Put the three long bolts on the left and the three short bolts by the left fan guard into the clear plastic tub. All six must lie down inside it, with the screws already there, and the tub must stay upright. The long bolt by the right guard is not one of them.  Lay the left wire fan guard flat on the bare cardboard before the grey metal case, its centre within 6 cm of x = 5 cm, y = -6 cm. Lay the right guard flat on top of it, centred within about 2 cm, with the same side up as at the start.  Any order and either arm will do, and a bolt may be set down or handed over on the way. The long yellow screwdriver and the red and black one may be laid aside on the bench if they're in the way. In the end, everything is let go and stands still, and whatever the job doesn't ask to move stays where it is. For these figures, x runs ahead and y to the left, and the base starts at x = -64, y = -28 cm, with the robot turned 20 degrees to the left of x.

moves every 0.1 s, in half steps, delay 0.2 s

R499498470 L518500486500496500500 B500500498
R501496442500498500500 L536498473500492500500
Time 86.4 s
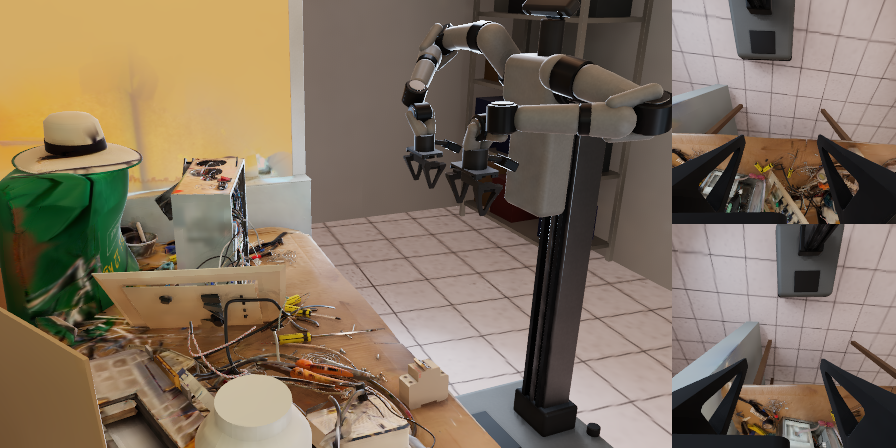C520 R563631697503600501535500406089e583539768 L577619606500600502538502408089e656553571

R498490394 L565498448498486499500
R495488367499496502500 L586500432497482497500
R498486349499494502500e413564409 L602498413495480496500
R501486346497492501500e419554392 L605494409493478495500e534372575
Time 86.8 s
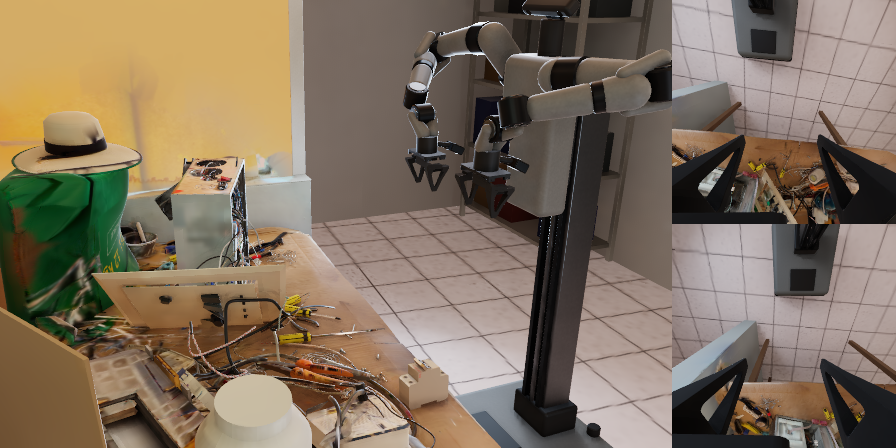C520 R563630681502600501536500407089e575546760 L587619598498600504546504411089e660534575

R500484348499492504500 L595486414494478498500e537418565
R503484347497494501500 L585484417497478501500
R504484348498494499500 L583484418495480502500
R503484351499494502500e466510359 L587490424498478499500
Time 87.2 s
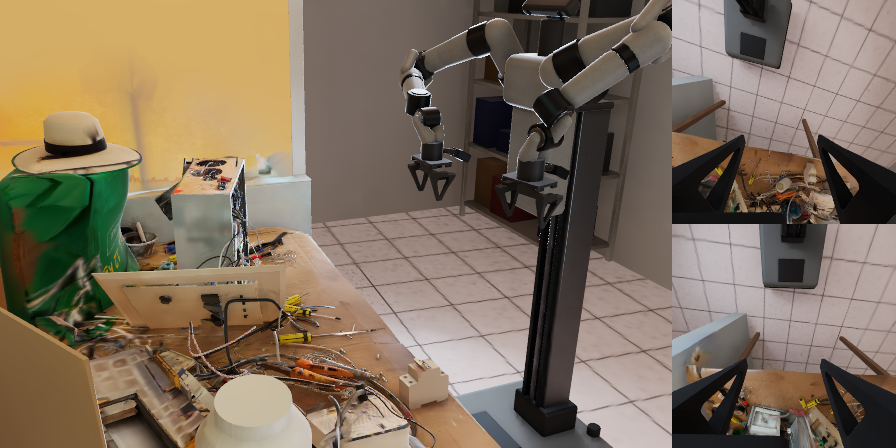C520 R562627652501600500539500408089e561556740 L607619581500600501558501419089e666511587

R506486378e480486379 L567492442500482500500
R505486403499494502500 L550492453497488501500e522496515
R507494449 L524496481e521504506
R506502485e501494481 L501496498
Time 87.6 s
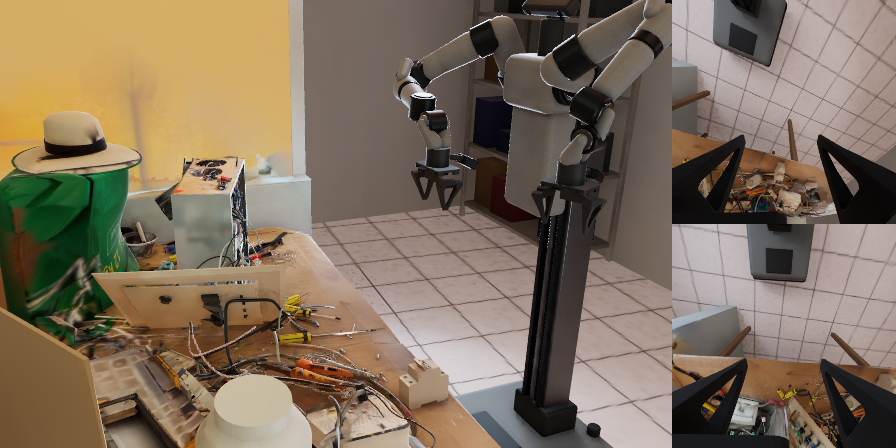C520 R561624628499600499542500409089e556559719 L623618568501600499568498427089e669505594

Re499490497 L490496505
L493498506
R501504503 L495498507
R501506503 L496498505
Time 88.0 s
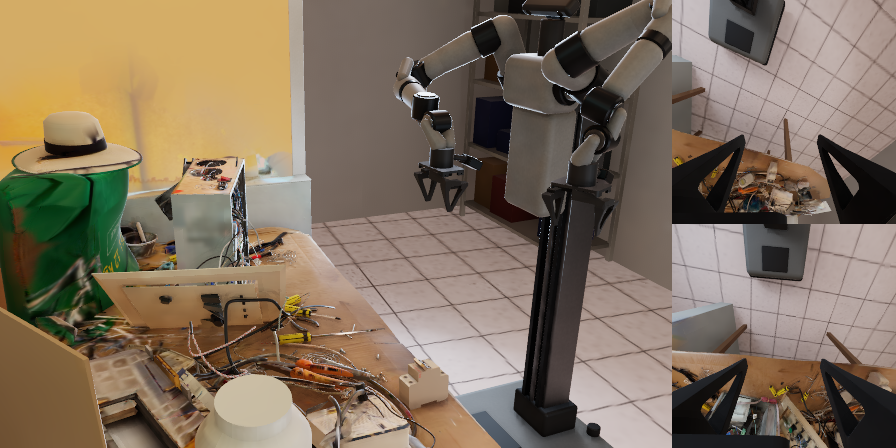C520 R562624625499600499543500410089e555558714 L624618567501600498569498428089e671506595

R501506503
hold
hold
hold
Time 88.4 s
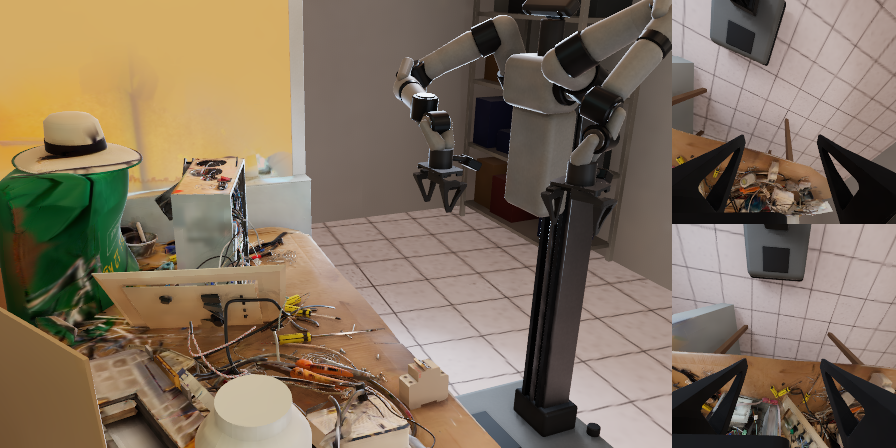C520 R562624626500600500543500410089e555557714 L624617567500600499569499427089e671506595

Re500470494
Re503442486
R494494498e505426481
R491490495e507436481
hold
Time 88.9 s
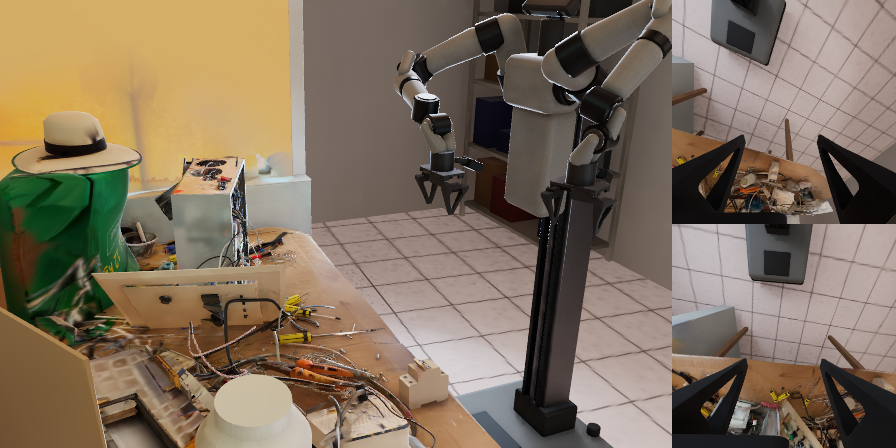C520 R562624625500600500543500410089e555551712 L624617567500600499569499427089e671506595

R500506504
R500504504
hold
R496498499
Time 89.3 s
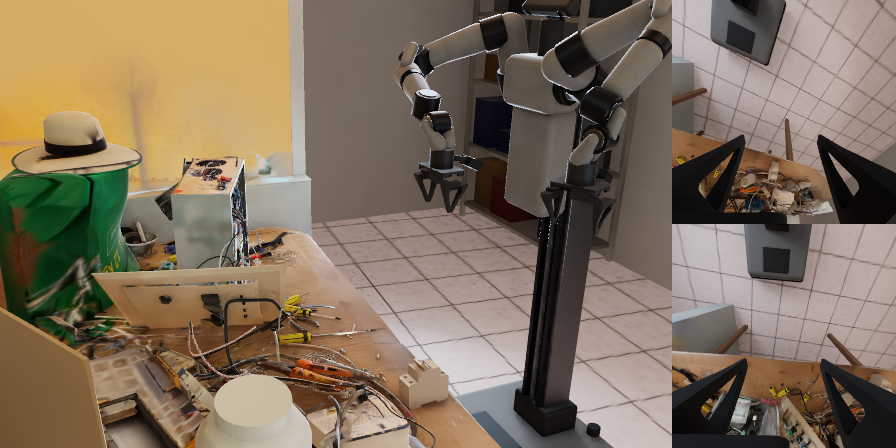C520 R563625626500600500543500410089e556547711 L624617567500600499569499427089e671506595

hold
hold
B505499504
B509497507
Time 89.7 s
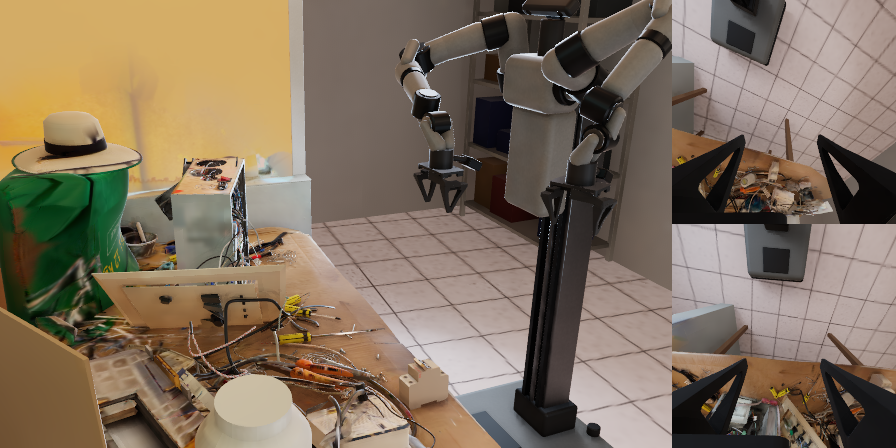C520 R562624626500600500543500410089e556546711 L624617567500600499569499427089e671506595

B514496510
B517495510
B518494512
B518494512
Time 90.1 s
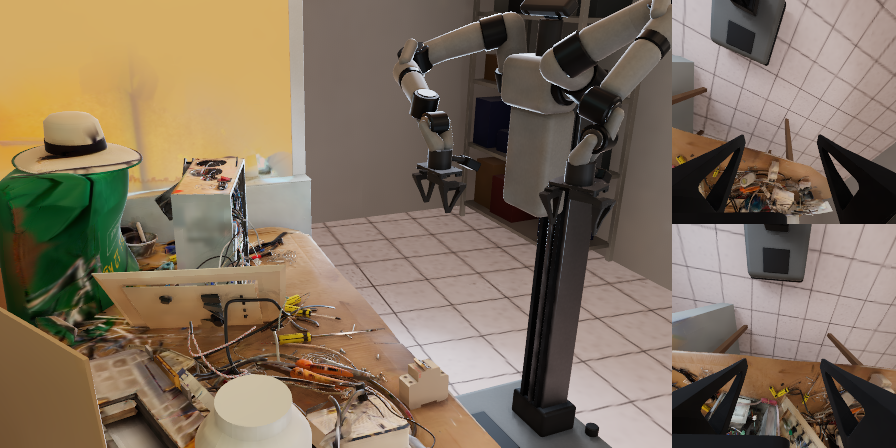C520 R560624624500600500544500410089e553545709 L622617567500600499569499428089e669506595

B519494512
B519494512
B519494512
B519493512
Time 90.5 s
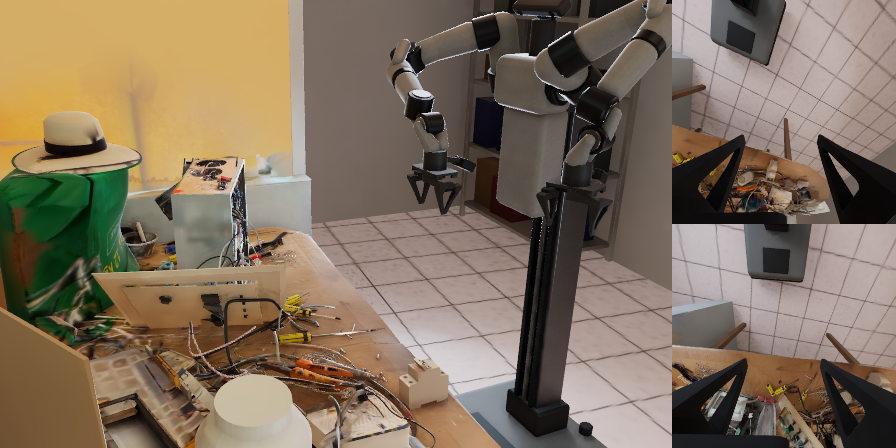C520 R557624622500600500546500411089e548545707 L621617566500600499571499430089e667506595

B518493512
B518493512
B518494512
B518494512
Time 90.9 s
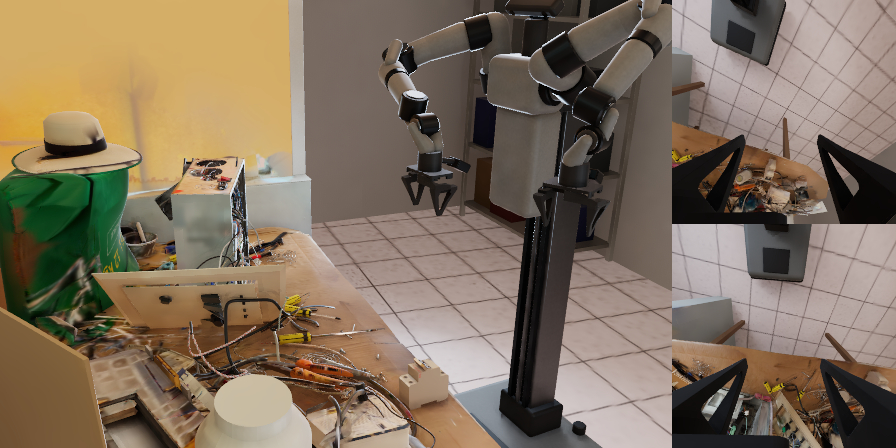C520 R554624619500600500549500413089e542545704 L619617565500600499573499432089e664506595

B518494512
B519494512
B519494512
B519494512
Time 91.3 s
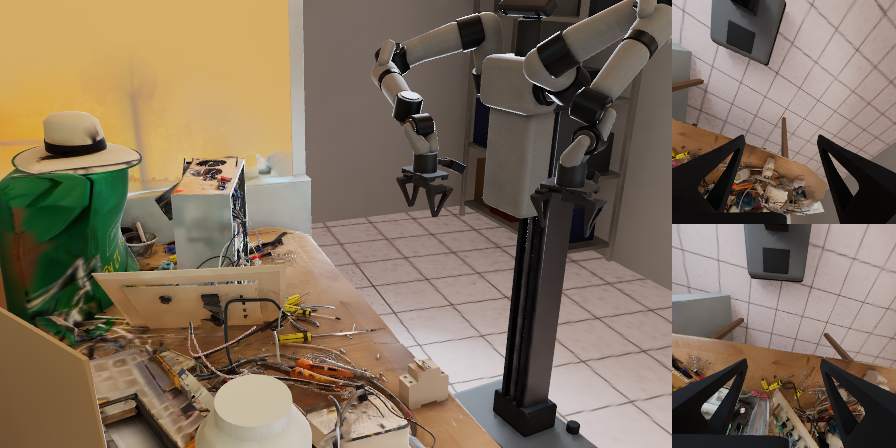C520 R551624617500600500551500414089e537545701 L617617564500600499575499434089e662506596

B519494512
B518493512
B518493512
B518493512
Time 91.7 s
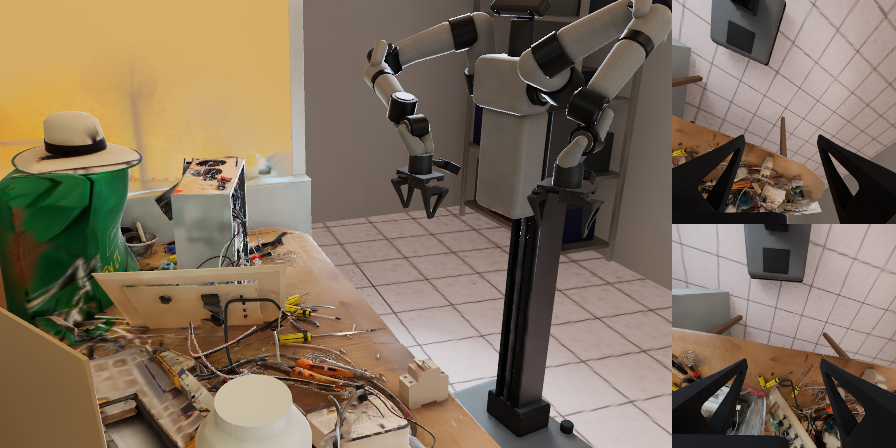C520 R547624614500600500553500415089e532545698 L615617563500600499577499436089e659506596

B518494512
B518494512
B518494512
B518494512
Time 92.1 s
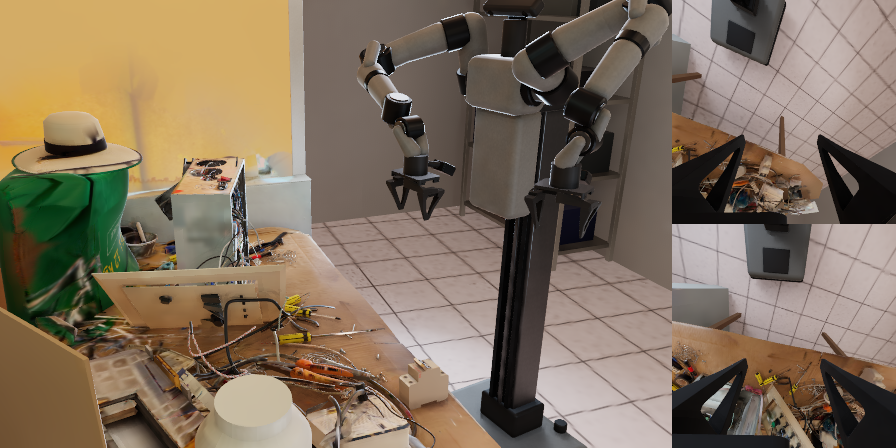C520 R544624611500600500556500417089e526545694 L613617562500600499578499438089e656506596

B519494512
B519493512
B519493512
B518493512
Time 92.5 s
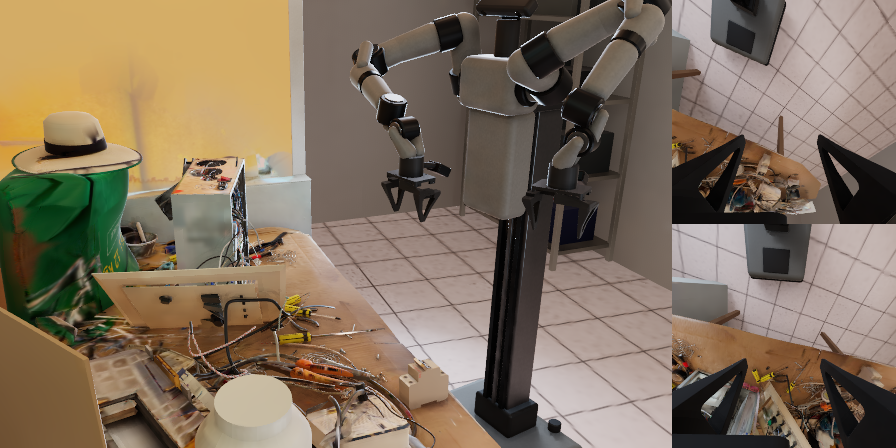C520 R541624608500600500557500418089e521545691 L612617561500600499580499440089e654506596

B518494512
B518494512
B518494512
B518494512
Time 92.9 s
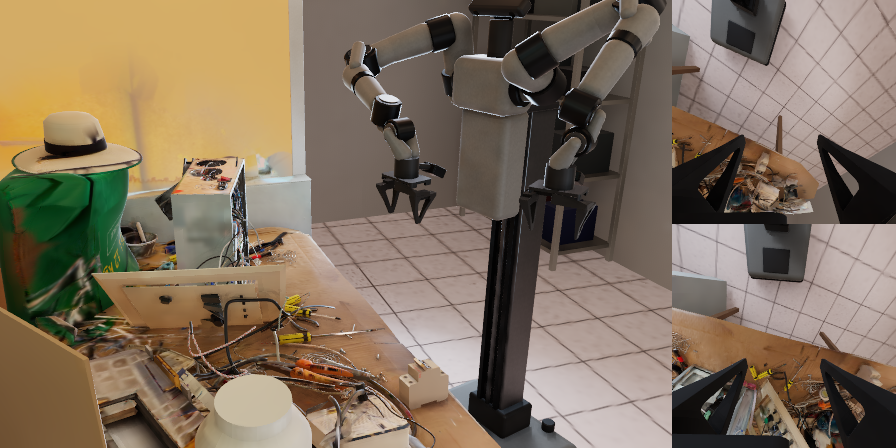C520 R538624605500600500560500420089e516545687 L610617560500600499582499442089e651506596

B518493512
B519493512
B519493512
B519494512
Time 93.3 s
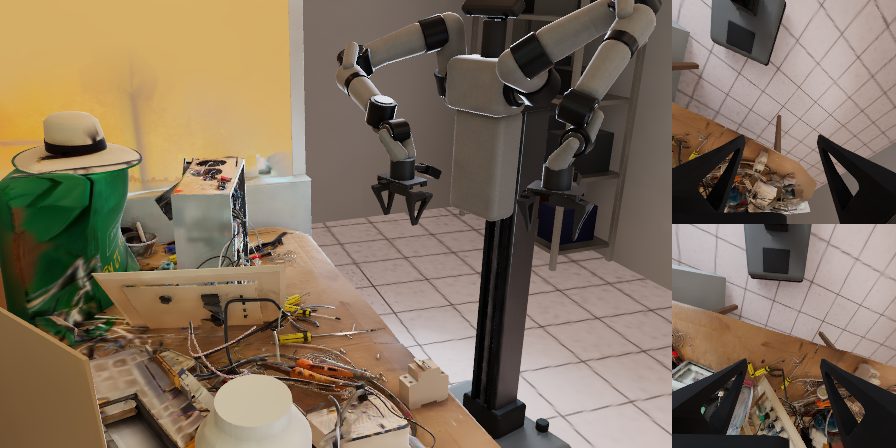C520 R536624602500600500562500421089e511545684 L609617559501600499583499444089e649506596

B518494512
B518494512
B518494512
B518493512
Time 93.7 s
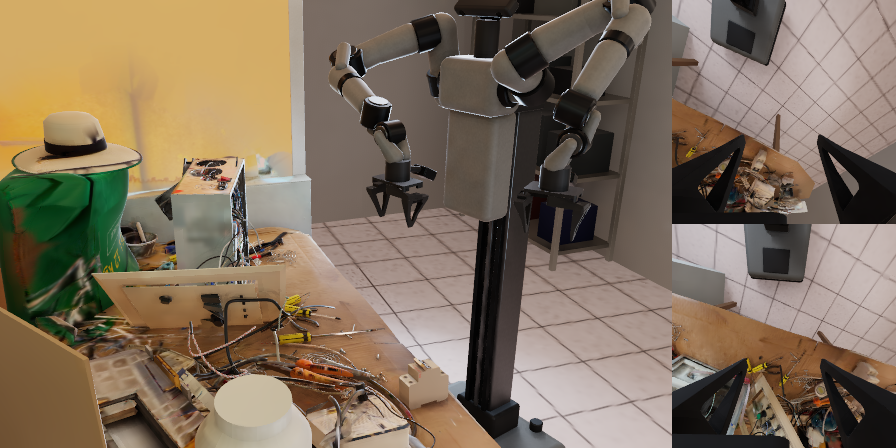C520 R533624599500600500564500423089e507545680 L607617558501600499584499446089e646506596

B518493512
B518493511
B518494512
B518494512
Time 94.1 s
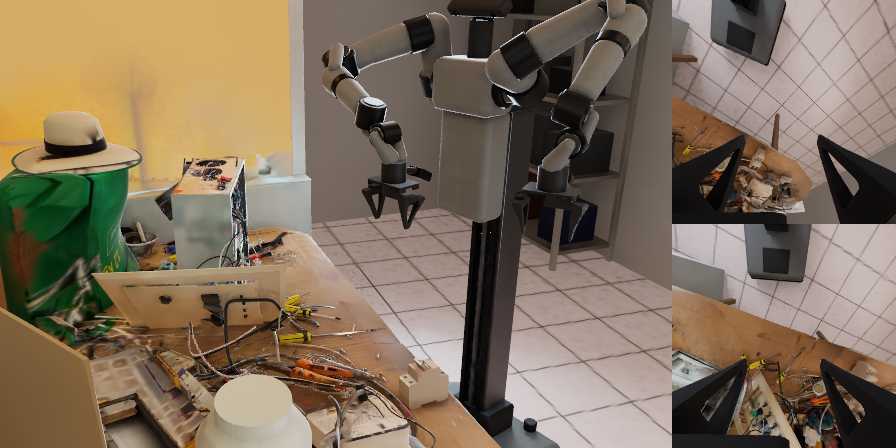C520 R530624596500600500566500425089e502545676 L605617556501600499586499448089e644506595

B519494512
B519494512
B519494512
B518494512
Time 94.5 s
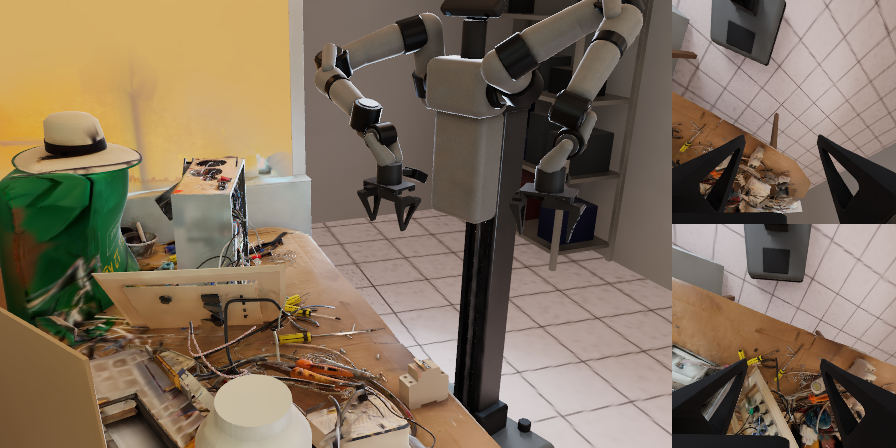C520 R528624593500600500568500426089e497545672 L604617555501600499587499451089e641506595

B518494512
B518494512
B518494512
B518494512
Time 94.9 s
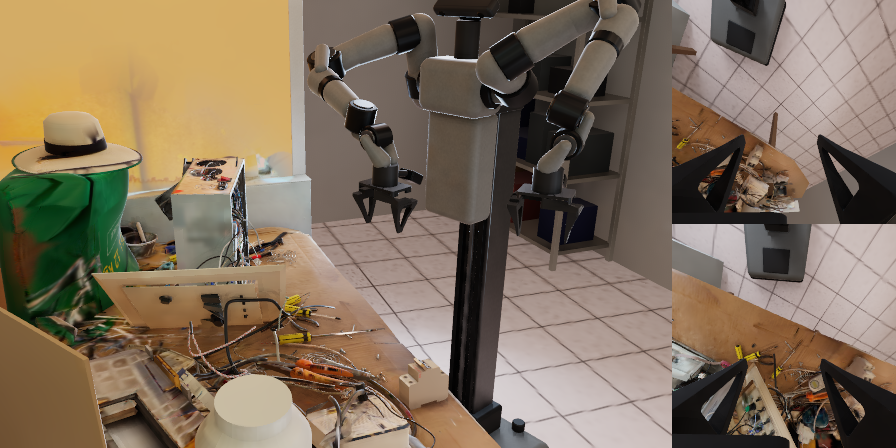C520 R525624589500600500569500428089e493545668 L602617554501600499588499453089e638506595

B518494512
B518494512
B519494512
B519494512
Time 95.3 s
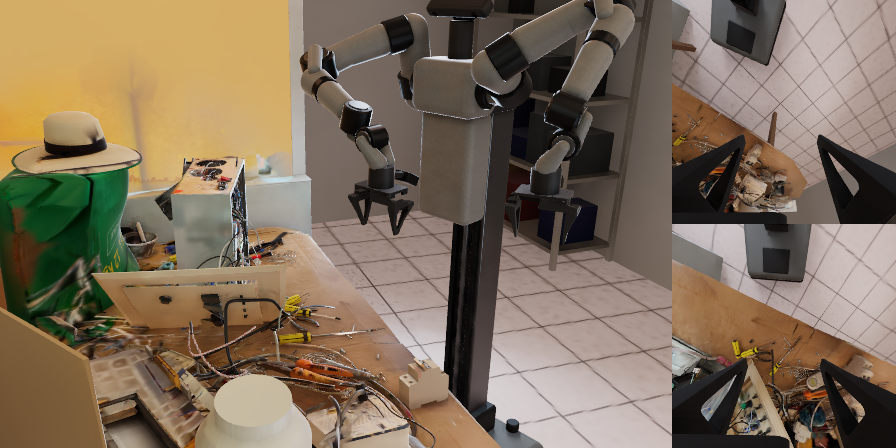C520 R523624586500600500571500430089e488545664 L601617552501600499589499455089e636506594

B519494512
B519494512
B519495512
B519495512
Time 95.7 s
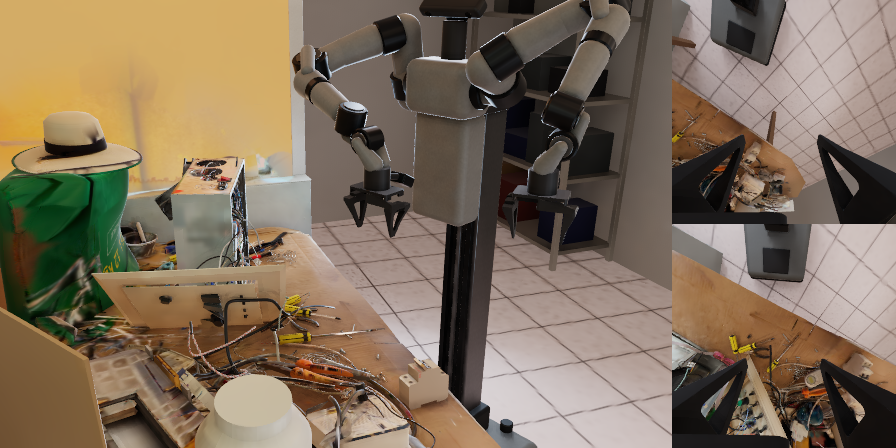C520 R520624583500600500573500432089e484545660 L599617551501600499591499457089e633506594

B518495512
B518495512
B518495512
B519495512
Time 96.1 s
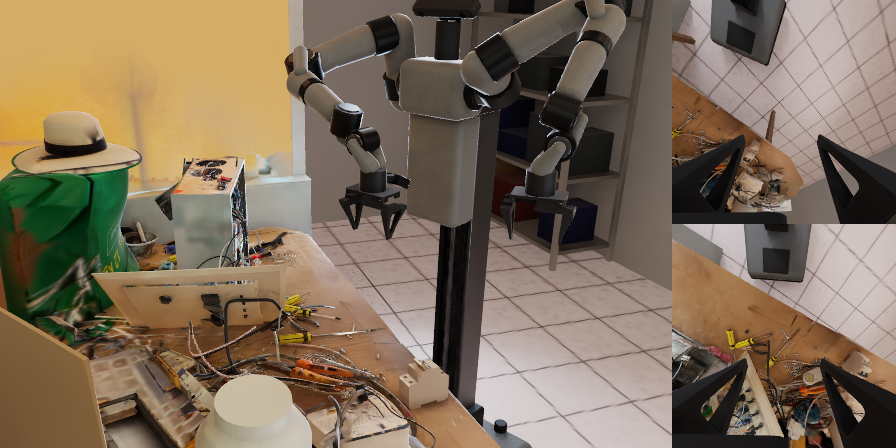C520 R518624579500600500575500434089e479545655 L597617550501600499592499460089e630506593

B519495512
B519495512
B519495512
B519495512
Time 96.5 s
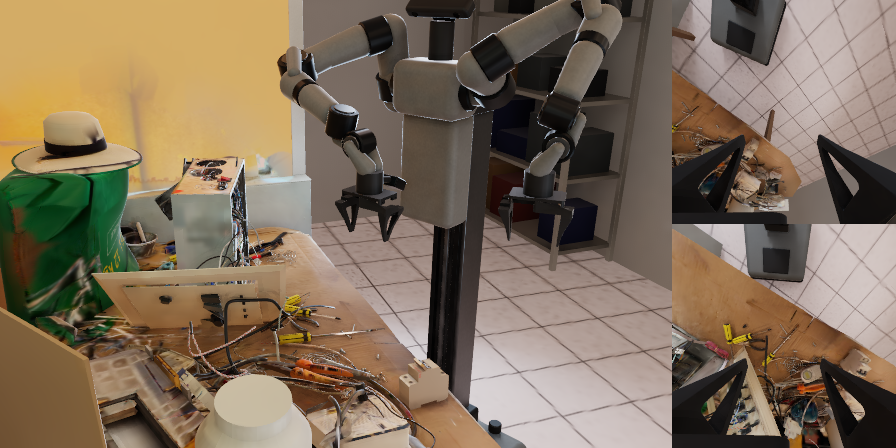C520 R516624576500600500577500436089e475545651 L596617548501600499593499462089e628506593

B519495512
B519495512
B519495512
B519495512
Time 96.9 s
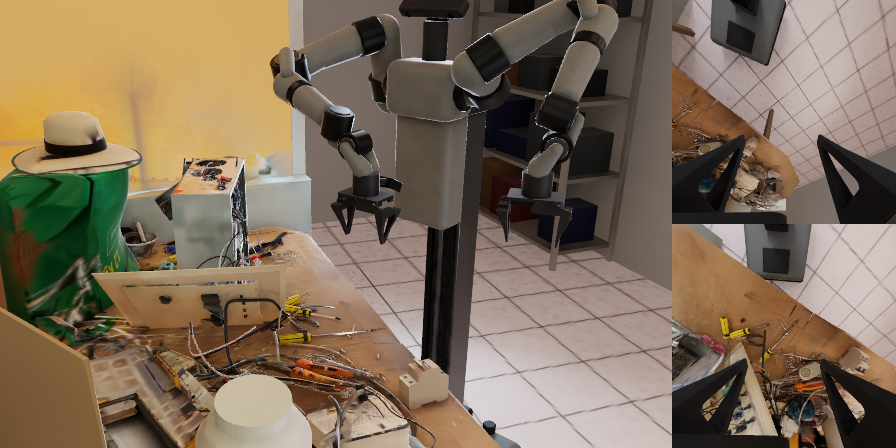C520 R514624572500600500578500438089e471545645 L595617547501600499594499465089e625506592

B519495511
B518495512
B518495512
B518495512
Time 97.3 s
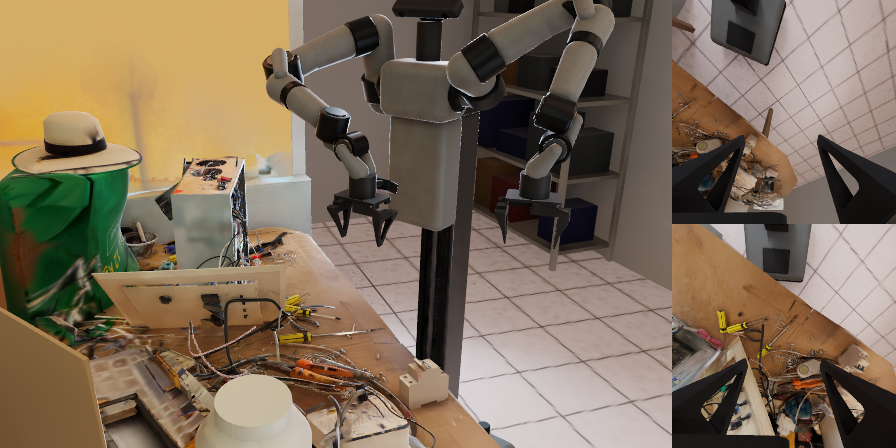C520 R512624568500600500580500440089e468545641 L593617545501600499594499467089e623506591

B519495512
B519495512
B519495512
B519495512
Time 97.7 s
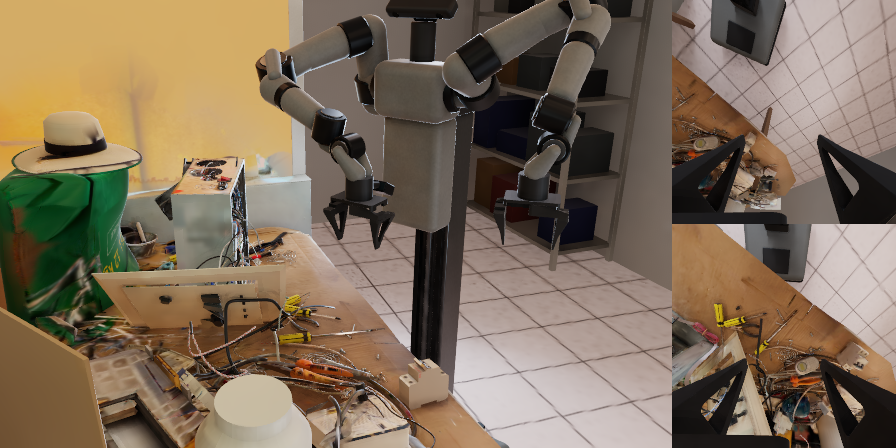C520 R510624565500600500581500442089e464545636 L592617544501600499595499470089e621506590

B519495512
B519495512
B519495512
B519495512
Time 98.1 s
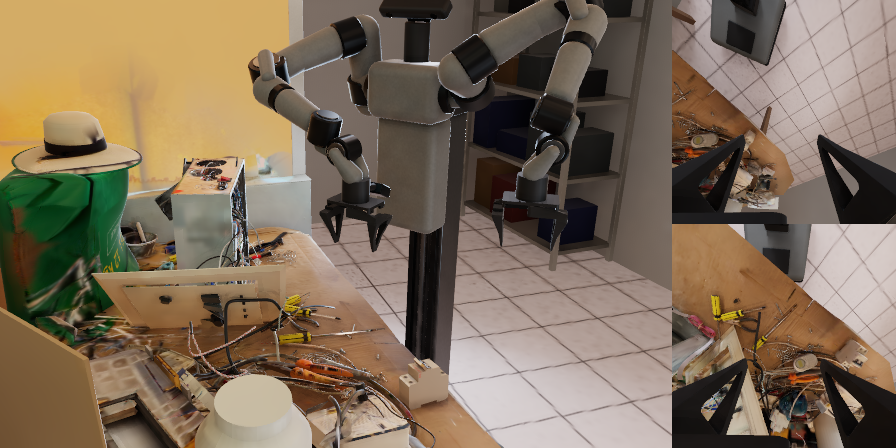C520 R509624561500600500583500444089e460545631 L591617542501600499596499472089e618506589

B514497508
B509498505
hold
hold
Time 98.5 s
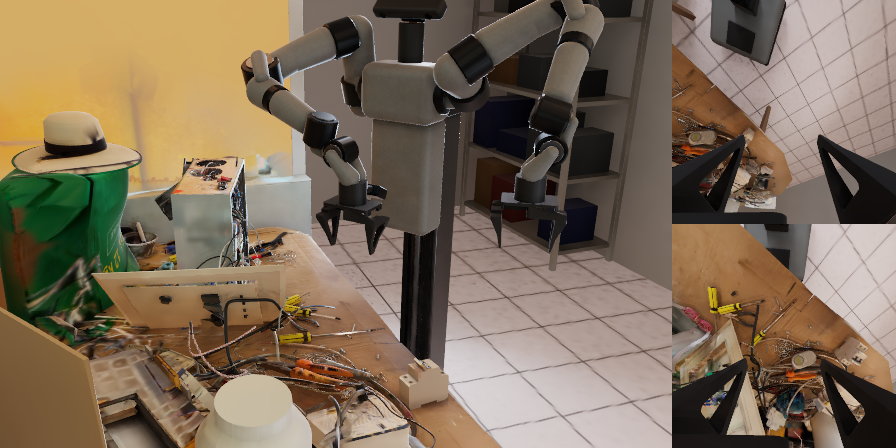C520 R507624557500600500584500446089e458545627 L590617540501600499597499474089e616506589

hold
hold
R500514500e498514501 L500514500e500514500
R500528500e498528501 L500528500e500528500
R500538500e498538501 L501538502e498540501
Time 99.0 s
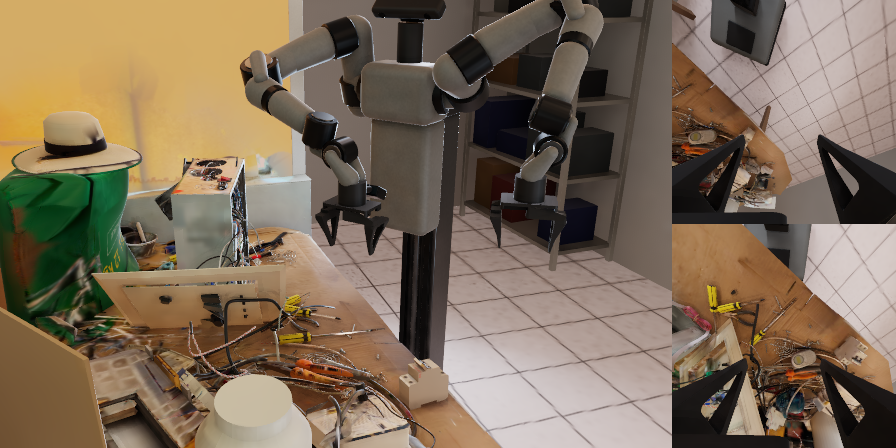C520 R507625557500600500584500446089e457547627 L589618541500600500597500474089e616507588

R500538500e501538502 L504538495e492542506
R499540498e501542502 L505542494e490548510
R500544500e501546502 L506546498e492550509
R500544500e501544502 L503546500e492550509
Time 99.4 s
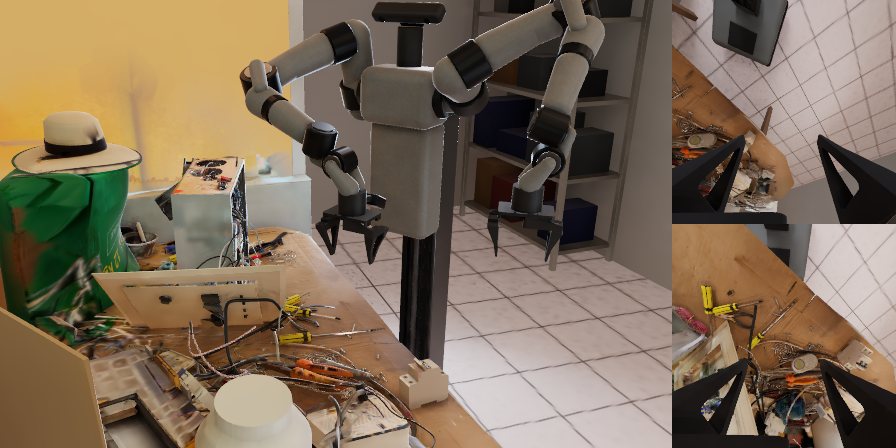C520 R507632558500600500584500446089e457553627 L589625541499600500596501474089e617513587

R499544498e501544502 L505544496e490552510
R499544498e501546502 L506546498e492552509
R500534500e500534503 L502536503e492538506
R500520500e500520503 L501520502e492524506
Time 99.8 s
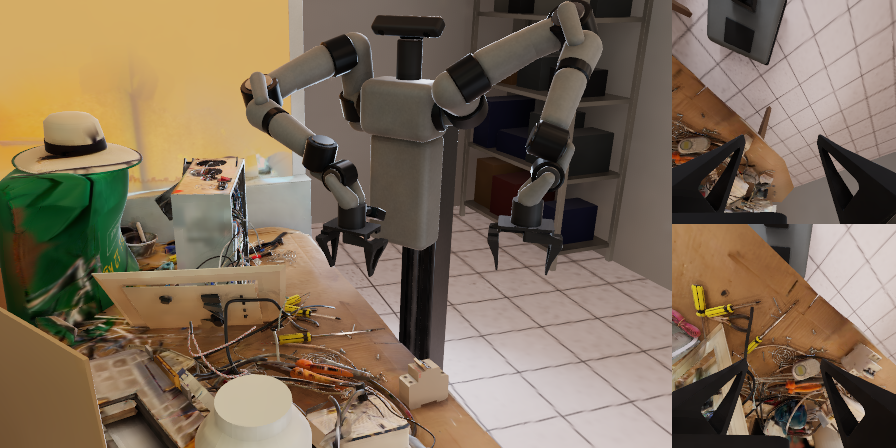C520 R507638557500600500584500446089e457558627 L589631540500600499597500474089e617518588

R498510497e501512502 L505512496e492516506
R497510500e500510503 L501512504e495514504
R498508501e500508503 L501510504e495512504
R500508500e500510503 L502512503e495512504
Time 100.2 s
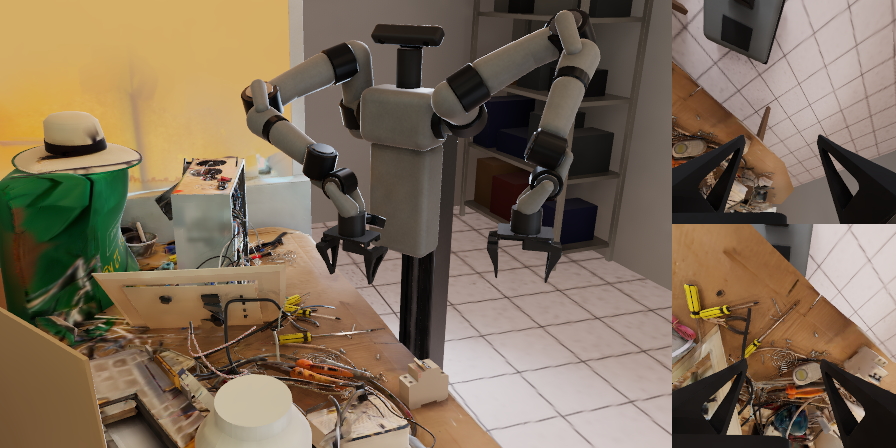C520 R507641557500600500584500446089e457562626 L589633540500600499596499474089e617522588

R499508498e500510503 L502512503e494514505
R499508498e500510503 L502510503e494514505
R499508498e501508502 L506510501e492514506
R499508498e501508502 L506508498e490514507
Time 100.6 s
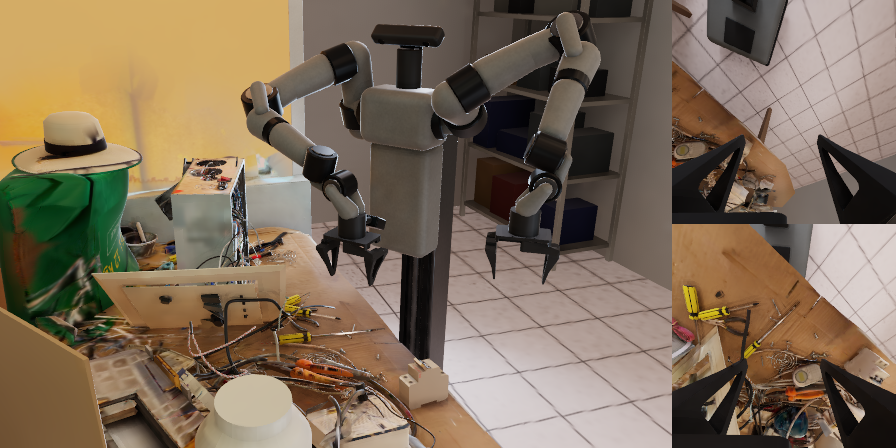C520 R507642558500600501584500446089e457562626 L589635541499600500596501474089e617522588

R499506498e501508502 L506508498e492514509
R499508498e500510503 L505512496e492516506
R500510500e500512503 L499514506e497514502
R501508502e500510503 L499510506e497512502
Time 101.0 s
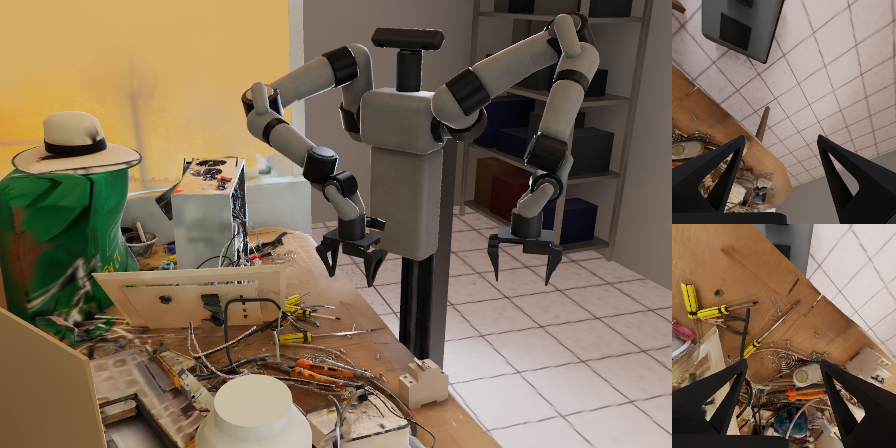C520 R507643557500600500584500446089e457563626 L590635539501600498596499474089e616523588

R500508500e500510503 L501510504e495512504
R499508498e500508503 L502510503e495512504
R499508498e500508503 L502510503e494512505
R499508498e500508503 L504510502e494512505
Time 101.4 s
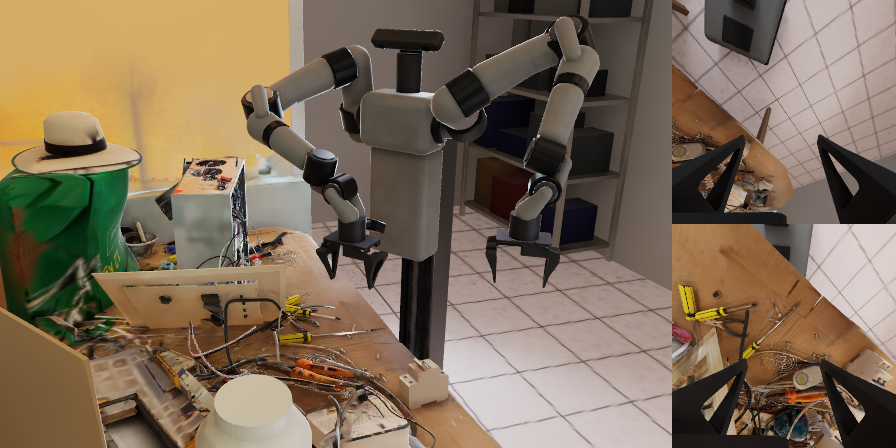C520 R507644558500600501584500446089e457564626 L589636541500600500596500474089e617524588

R500506500e500506503 L504508499e492512506
Re501504502 L506506498e492510506
Re501504502 L506504498e490510507
Re501504502 L506504498e492510509
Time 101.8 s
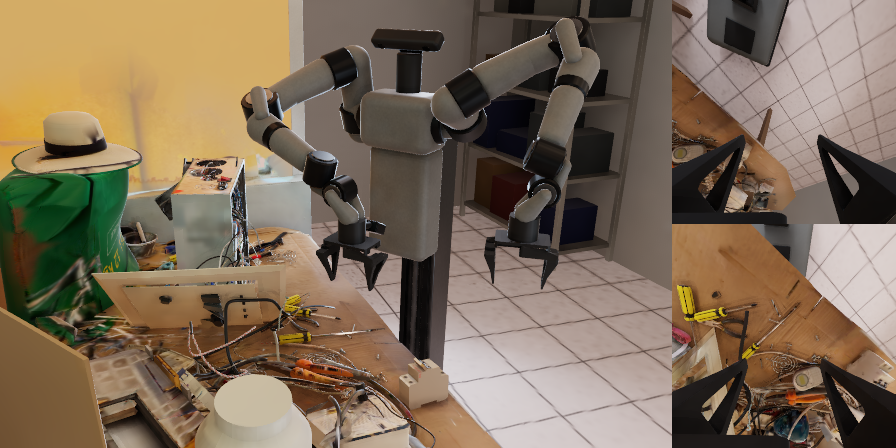C520 R507644558500600501584500446089e457565627 L589637541499600500596501474089e617525587

Re501504502 L506504498e492510509
L504504499e492510509
L503502498e492508509
Le492508509
Le492508509
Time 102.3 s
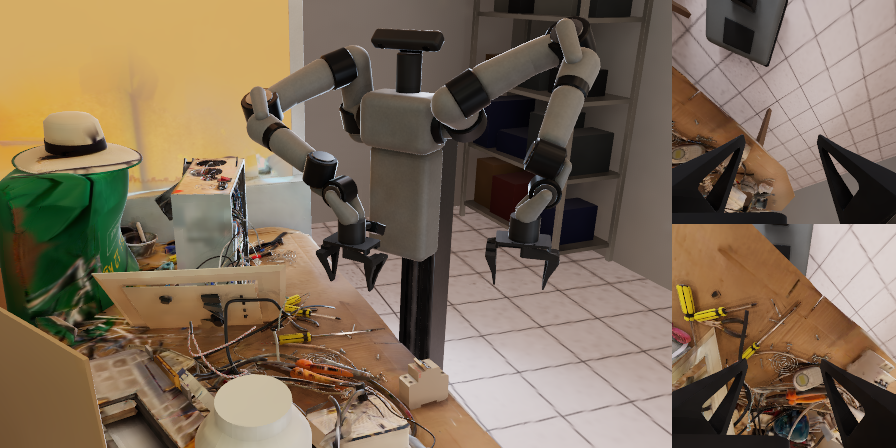C520 R507645558500600500584500446089e457566626 L589637541500600500597500474089e617525587

R489520478491492504500
R480540457482484509500
R471568435473474511500
R466586425468468514500
R461590432476474511500
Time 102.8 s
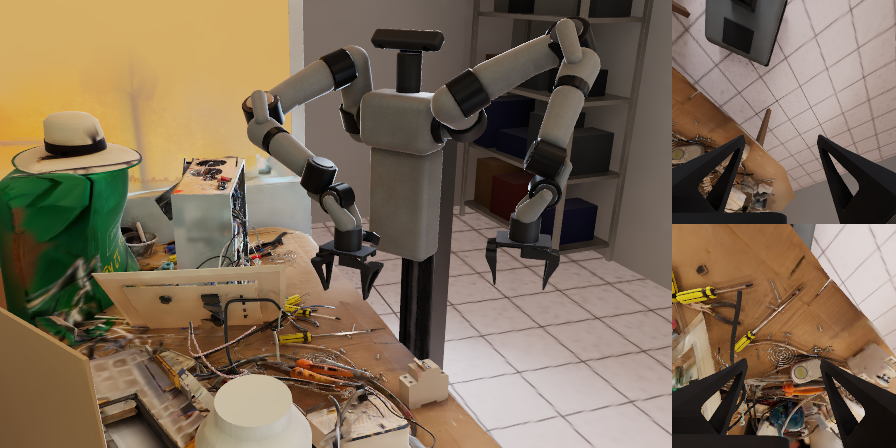C520 R502650548495599486589499454089e459569624 L589637541500600500597500474089e617525587

R465586441485480506500
R468570451492490503500
R475558464
R493528478
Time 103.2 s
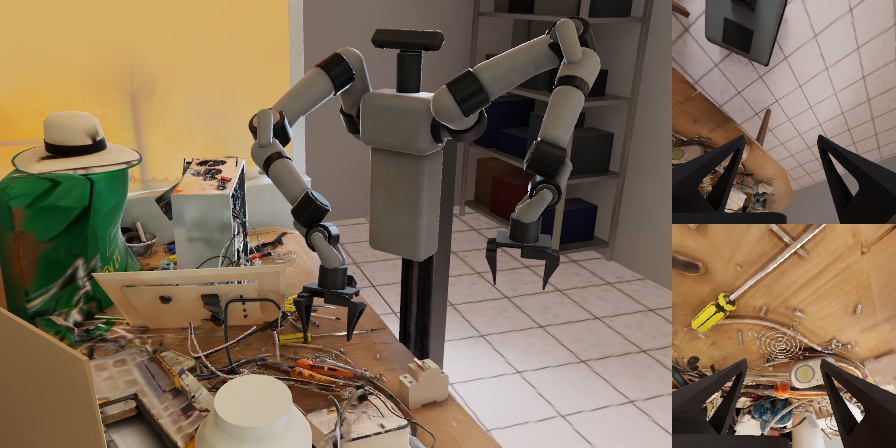C520 R491669535490596473594500466089e463578619 L589637541500600500597500474089e617525587

R506508491
R512498499
R507498500
R506500501
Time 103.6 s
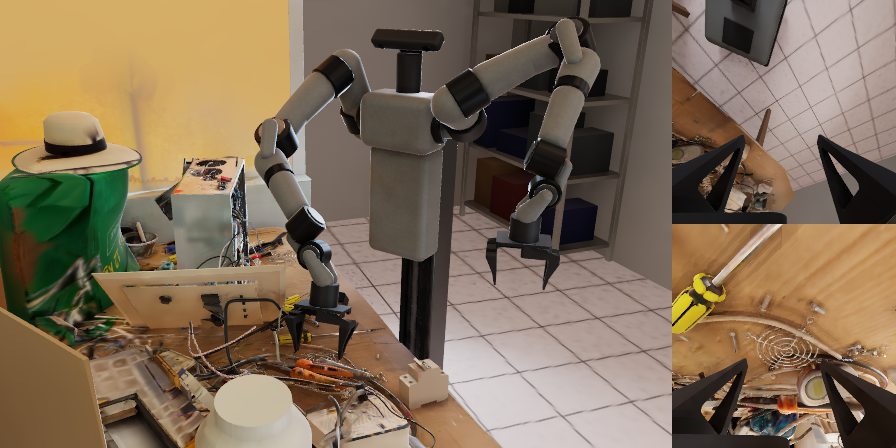C520 R490671533490596473594500466089e466580617 L589637541500600500597500474089e617525587

R504500499
R504500499
hold
hold
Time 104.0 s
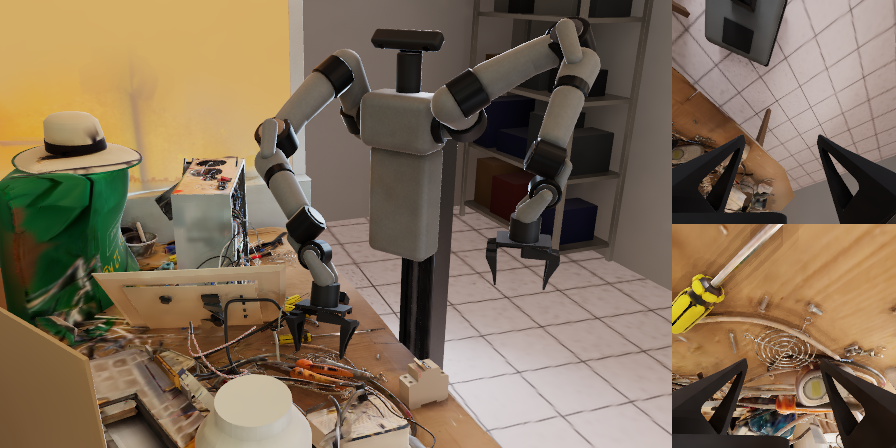C520 R491671533490596473594500467089e466580617 L589637541500600500597500474089e617525587

hold
R502504499
R500506497
R500508497
R499512498
R497514500
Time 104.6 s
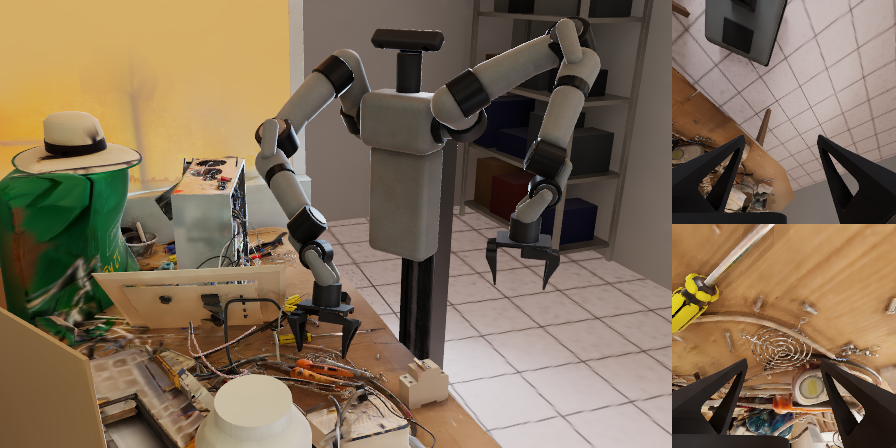C520 R492671533491596472595499467089e466581616 L589637541500600500597500474089e617525587

R499512498
R497512500
R497510500
R497512502
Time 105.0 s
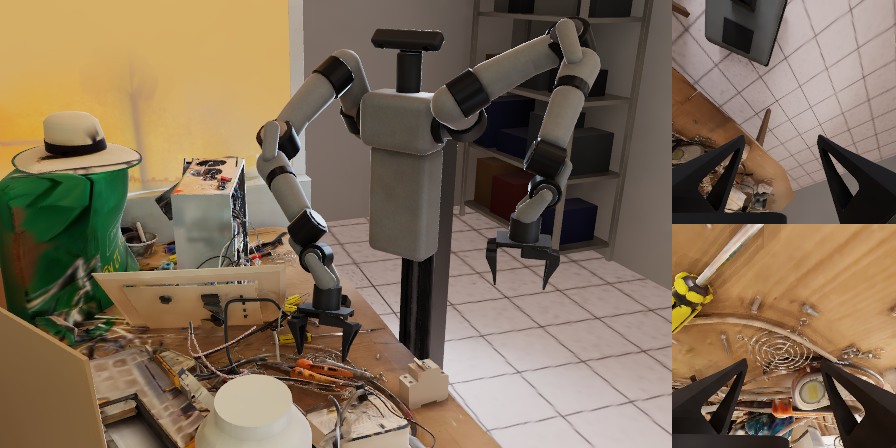C520 R492673532491596472594499467089e467582616 L589637541500600500597500474089e617525587

R496512501
R496514501
R496512501
R498512501
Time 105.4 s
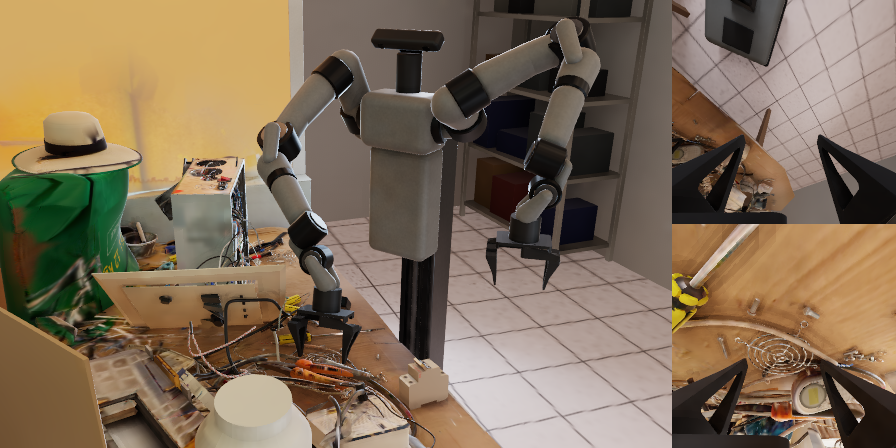C520 R492674532491596472594499467089e467582616 L589637541500600500597500474089e617525587

R498512501
R498510501
R497510502
R496512501
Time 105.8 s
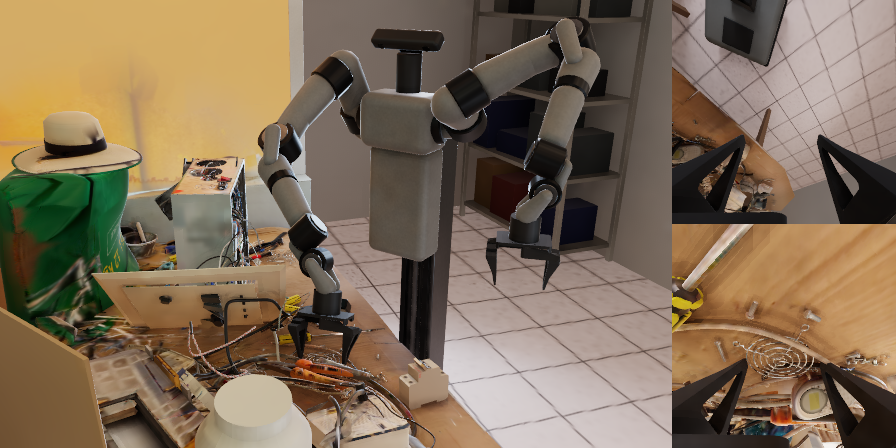C520 R492675532492596473595499467089e468583615 L589637541500600500597500474089e617525587

R496512501
R497512502
R497512502
R497510502
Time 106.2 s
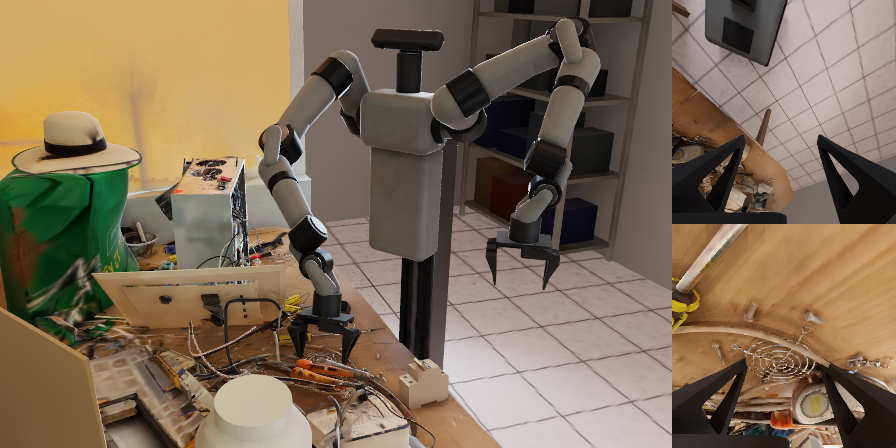C520 R492676532492596473595499467089e468584615 L589637541500600500597500474089e617525587

R497512502
R500500500
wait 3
R498504501500500500460
R498506501500500500460
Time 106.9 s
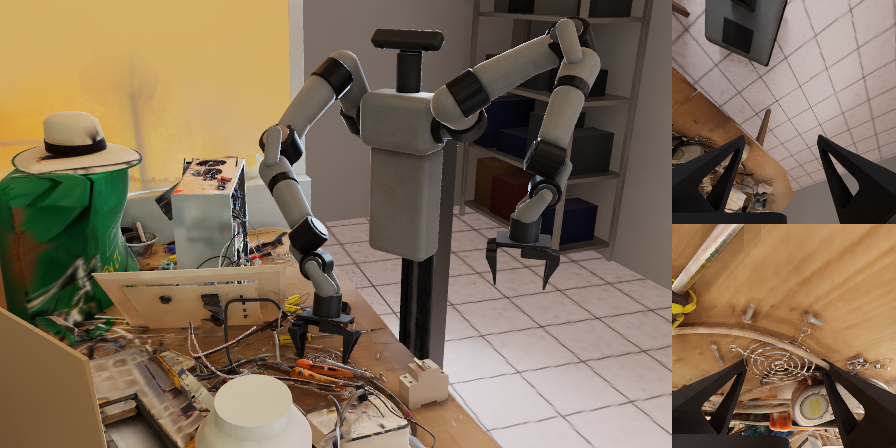C520 R492676532492596473595499468089e468584615 L589637541500600500597500474089e617525587

R498504501500500500460
R497504500500500500460
R498504501500500500460
R500502500
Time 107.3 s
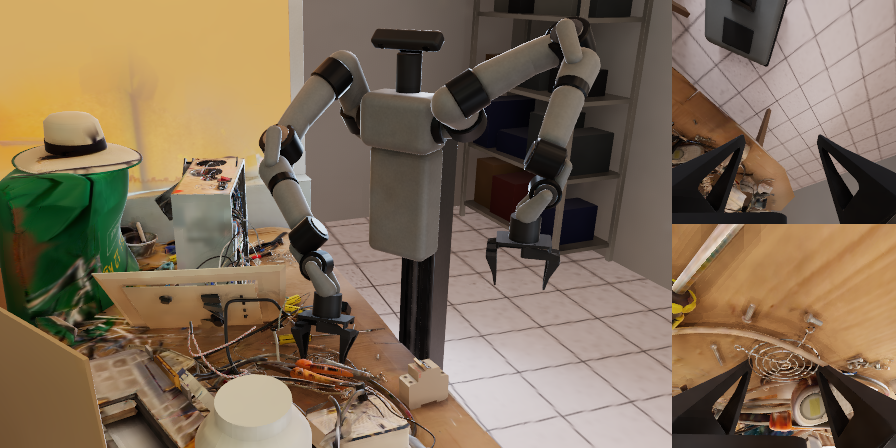C520 R492676532492596473595499468077e468583615 L589637541500600500597500474089e617525587

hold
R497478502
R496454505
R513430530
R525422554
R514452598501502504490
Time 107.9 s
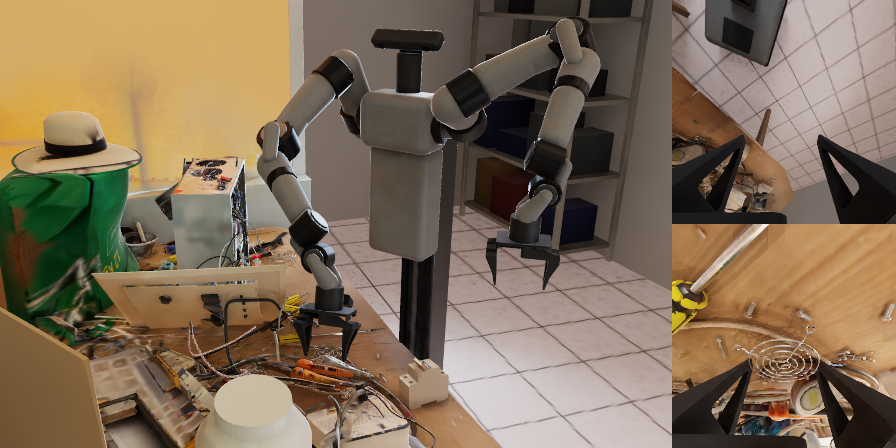C520 R496666536493596472595498468076e463578620 L589637541500600500597500474089e617525587

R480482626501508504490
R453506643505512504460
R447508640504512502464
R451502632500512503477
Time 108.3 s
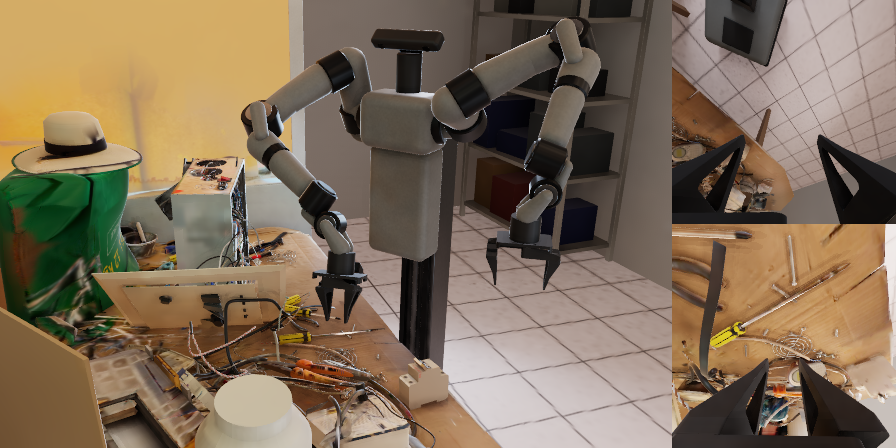C520 R496662560491596473594499465014e454571633 L590637541500600500597500474089e617525587

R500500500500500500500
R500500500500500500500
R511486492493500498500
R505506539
